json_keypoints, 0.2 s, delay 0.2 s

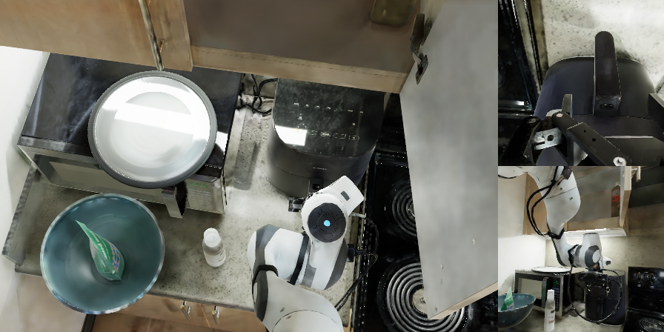R 639 -143 193, 43 -4 -90, 1 100 -3, 79. Camera 162 -20 1532, 38 3 -92, 9 -100 0
{"arm": {"points": [587.4, -138.9, 301.5, 637.9, -192.7, 194.8, 639.3, -94.2, 191.4]}}

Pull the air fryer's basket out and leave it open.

{"arm": {"points": [612.4, -136.4, 258.3, 661.2, -187.3, 149.3, 664.0, -88.4, 149.2]}}
